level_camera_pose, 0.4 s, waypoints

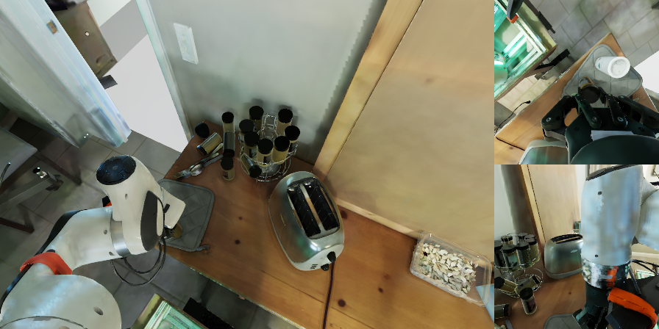R -231 764 222, 2 100 1, -39 0 92, 44. Camera 853, 0 88 48, 100 0 0
R442691306502600501461500592044

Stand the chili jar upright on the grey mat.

R440690306499600500462500592004
